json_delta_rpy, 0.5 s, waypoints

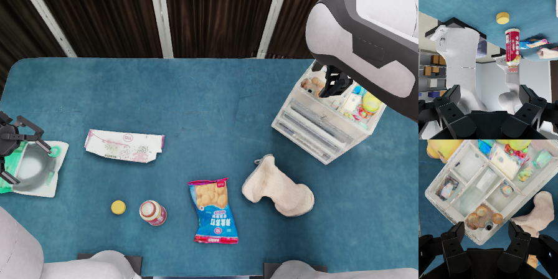R 470 -249 283, -3 0 -100, -99 -14 3, 63. L 244 401 212, -54 -77 -34, 82 -57 -1, 85. Camera 93 8 854, 35 -1 -94, 5 -100 3

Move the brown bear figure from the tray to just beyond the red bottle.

{"right": {"position": {"x": 2.5, "y": -4.5, "z": -3.5}, "rotation": {"roll": -0.1, "pitch": 0.0, "yaw": -0.8}}, "left": {"position": {"x": 0.0, "y": -0.1, "z": 0.2}, "rotation": {"roll": 0.0, "pitch": -0.1, "yaw": 0.1}}}
